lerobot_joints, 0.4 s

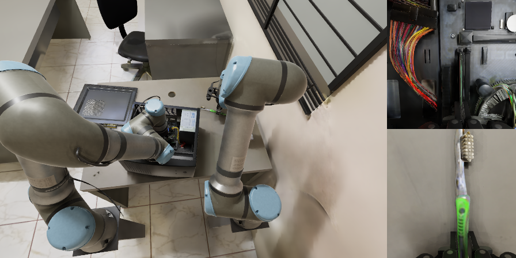R joints 77 -51 108 -145 -91 -81, 593 -319 14, 0 0 -100, 92 -39 0, 14. L joints 40 -68 128 -150 -92 -129, 390 41 67, 0 0 -100, 98 -20 0, 3. Camera -59 -13 980, 48 -12 -87, -13 -99 6
{"right_j1.pos": 76.5, "right_j2.pos": -51.1, "right_j3.pos": 107.7, "right_j4.pos": -145.3, "right_j5.pos": -91.1, "right_j6.pos": -80.9, "right_grip.pos": 16, "left_j1.pos": 39.7, "left_j2.pos": -67.7, "left_j3.pos": 128.0, "left_j4.pos": -150.5, "left_j5.pos": -91.6, "left_j6.pos": -128.8, "left_grip.pos": 3}

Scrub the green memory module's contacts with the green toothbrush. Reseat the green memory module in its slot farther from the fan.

{"right_j1.pos": 76.5, "right_j2.pos": -54.0, "right_j3.pos": 107.6, "right_j4.pos": -142.4, "right_j5.pos": -91.1, "right_j6.pos": -80.9, "right_grip.pos": 0, "left_j1.pos": 39.7, "left_j2.pos": -69.7, "left_j3.pos": 127.7, "left_j4.pos": -148.2, "left_j5.pos": -91.7, "left_j6.pos": -128.8, "left_grip.pos": 0}
